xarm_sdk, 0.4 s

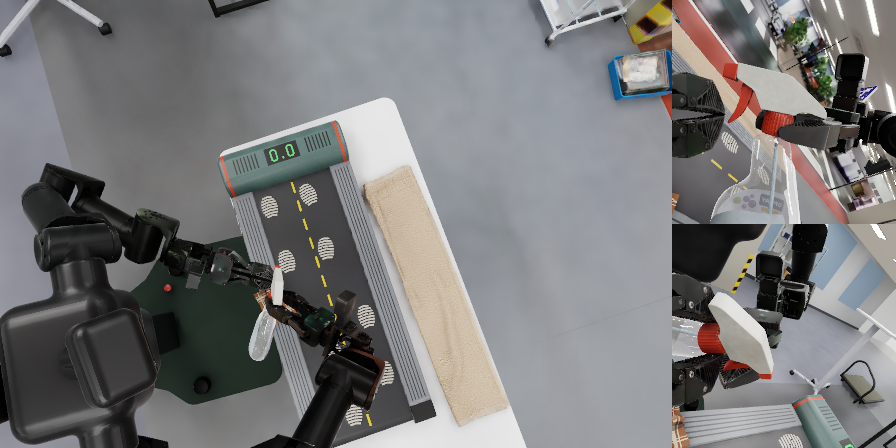R 338 26 280, -66 67 -32, 61 24 -75, 29. L 350 65 230, 85 -50 -17, -52 -75 -41, 0. Camera 490 21 1477, 4 12 -99, 97 -25 1
right.set_servo_cartesian([337.9, 26.4, 280.2, -113.3, -35.0, 58.4])
right.set_gripper_position(262)
left.set_servo_cartesian([349.5, 65.4, 230.3, -112.2, -64.0, -100.0])
left.set_gripper_position(0)

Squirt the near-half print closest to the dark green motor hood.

right.set_servo_cartesian([335.1, 33.2, 259.1, -112.5, -35.2, 57.9])
right.set_gripper_position(0)
left.set_servo_cartesian([349.0, 65.3, 228.7, -112.7, -63.9, -99.6])
